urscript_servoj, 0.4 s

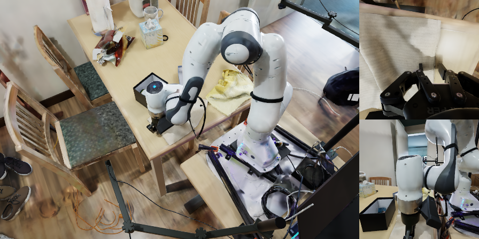R joints 20 18 21 -143 -20 160 56, 331 322 19, 0 0 -100, -7 100 0, 42. Camera -266 616 1133, 45 -31 -84, -57 -82 0
servoj([0.3516, 0.3197, 0.3635, -2.5025, -0.3564, 2.7966, 0.9811])
rq_move(135)

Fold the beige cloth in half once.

servoj([0.3592, 0.3325, 0.3558, -2.4963, -0.3613, 2.8026, 0.9894])
rq_move(255)
